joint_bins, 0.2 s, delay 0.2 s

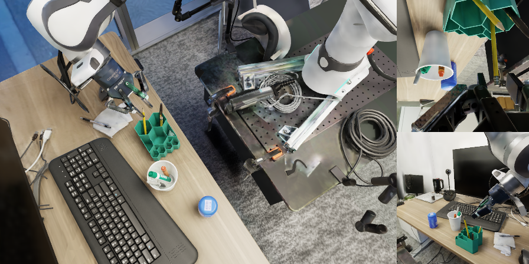R joints -38 51 20 -76 12 92 -136, 583 -124 192, -31 61 -73, -91 -41 5, 33. Camera 607 241 863, -17 -32 -93, -88 48 0

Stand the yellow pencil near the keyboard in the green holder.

128 128 128 130 128 126 128 255
